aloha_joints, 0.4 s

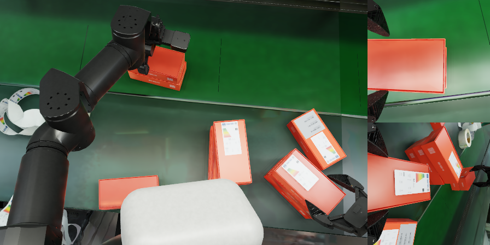R joints 46 -23 -39 -119 -12 6 70, 252 -350 158, 52 63 -57, 77 -64 0, 91. L joints -72 12 -83 -36 -11 17 -68, 623 164 98, 9 -1 -100, -98 16 -9, 91. Camera 116 1 1126, 28 3 -96, 11 -99 0
[-1.265, 0.214, -1.447, -0.637, -0.191, 0.297, -1.192, 0.99, 0.798, -0.408, -0.683, -2.075, -0.208, 0.113, 1.218, 0.99]

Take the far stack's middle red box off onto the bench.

[-1.258, 0.193, -1.449, -0.587, -0.189, 0.271, -1.177, 0.75, 0.797, -0.412, -0.683, -2.076, -0.208, 0.118, 1.218, 1.00]
